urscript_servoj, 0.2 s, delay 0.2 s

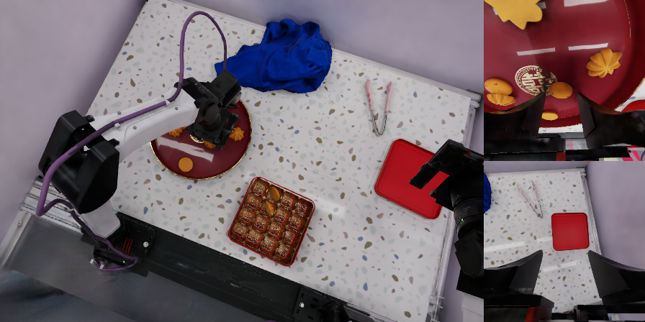R joints -1 76 77 -40 13 0, 362 -348 262, 75 -24 -61, -19 -97 15, 89. L joints -22 115 81 -50 -2 -16, 330 166 23, 10 0 -99, -10 -100 -1, 61. Camera 153 0 757, 20 8 -98, 35 -94 0
servoj([-0.0112, 1.3197, 1.3368, -0.6987, 0.2323, -0.0020]) # right
rq_move(0) # right
servoj([-0.3886, 2.0062, 1.4055, -0.8742, -0.0378, -0.2856]) # left
rq_move(81) # left

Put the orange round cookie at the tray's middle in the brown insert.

servoj([-0.3871, 2.0209, 1.4097, -0.8579, -0.0388, -0.2839]) # left
rq_move(199) # left
